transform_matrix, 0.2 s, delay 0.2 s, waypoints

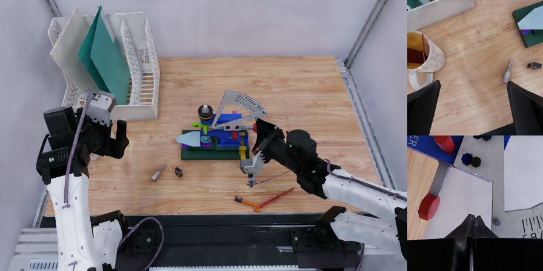R 301 -116 181, 74 61 -29, 3 40 92, 0. L 229 302 240, 78 -26 -57, -34 -94 -4, 76. Camera -200 51 920, 53 0 -85, -1 -100 -1
right matrix: -0.676 0.031 0.737 0.301 0.684 0.400 0.610 -0.116 -0.276 0.916 -0.292 0.181; gripper: 0.000
left matrix: 0.526 -0.340 0.780 0.229 -0.222 -0.940 -0.260 0.302 0.821 -0.037 -0.570 0.240; gripper: 0.076

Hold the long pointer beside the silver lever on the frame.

right matrix: -0.664 0.148 0.733 0.255 0.723 0.379 0.578 -0.128 -0.192 0.914 -0.358 0.159
left matrix: 0.529 -0.344 0.776 0.229 -0.224 -0.938 -0.263 0.301 0.819 -0.034 -0.573 0.240
